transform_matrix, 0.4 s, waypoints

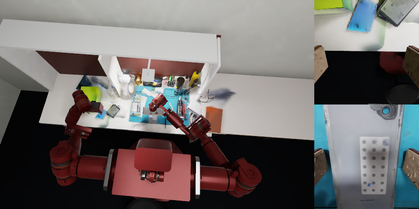R 396 38 22, 14 0 -99, 2 -100 0, 74. L 327 422 173, -3 3 -100, 1 -100 -3, 74. Camera 35 -10 1263, 33 2 -94, 9 -100 1
right matrix: 0.989 0.016 0.145 0.396 0.016 -1.000 0.004 0.038 0.145 -0.001 -0.989 0.022; gripper: 0.074
left matrix: 0.999 0.009 -0.034 0.327 0.010 -1.000 0.025 0.422 -0.034 -0.026 -0.999 0.173; gripper: 0.074

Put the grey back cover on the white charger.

right matrix: 0.989 0.026 0.144 0.395 0.025 -1.000 0.005 0.039 0.144 -0.001 -0.990 0.014
left matrix: 0.999 0.009 -0.036 0.327 0.010 -1.000 0.025 0.422 -0.036 -0.026 -0.999 0.173
